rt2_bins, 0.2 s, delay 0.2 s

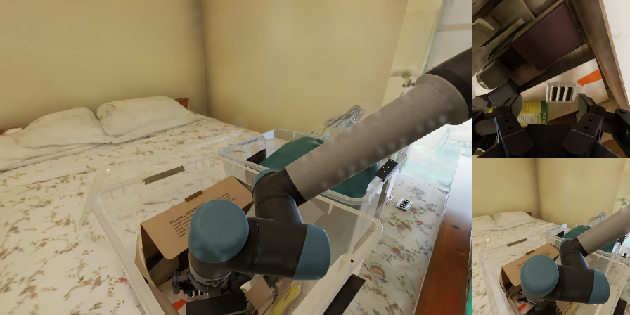R 485 592 95, 38 -14 -91, 47 88 7, 71. Camera 187 765 561, 68 -60 -42, -67 -74 -1

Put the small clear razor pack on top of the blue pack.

0 131 128 126 128 128 128 43
